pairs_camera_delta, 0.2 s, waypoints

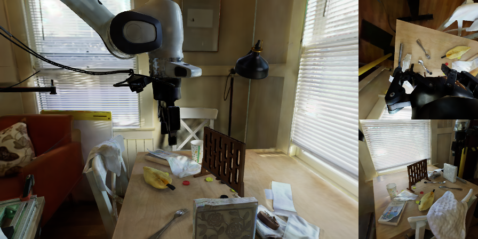R -30 56 589, 1 97 25, -29 -23 93, 88. Camera 494, 1 -97 -23

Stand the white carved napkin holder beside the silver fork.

position x=+42 y=+25 z=-15 rotation rx=-0.8 ry=+2.8 rz=+0.5
